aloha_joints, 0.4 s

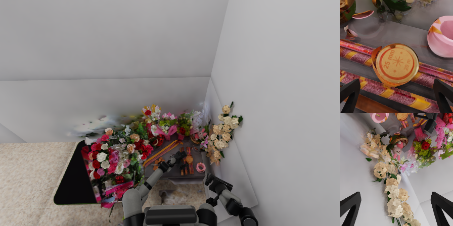R joints -160 153 -119 -142 -34 -58 -73, 196 -259 372, 77 -2 -64, 34 86 39, 89. L joints -6 13 -40 -105 -7 36 -35, 452 -141 56, 28 -78 -56, -94 -34 -1, 89. Camera -74 4 1228, 67 -2 -74, -3 -100 0
[-0.103, 0.235, -0.694, -1.834, -0.118, 0.626, -0.606, 0.99, -2.800, 2.662, -2.080, -2.477, -0.594, -1.021, -1.276, 0.99]

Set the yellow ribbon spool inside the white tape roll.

[-0.114, 0.173, -0.701, -1.766, -0.143, 0.615, -0.598, 0.99, -2.800, 2.662, -2.080, -2.477, -0.594, -1.021, -1.276, 0.99]
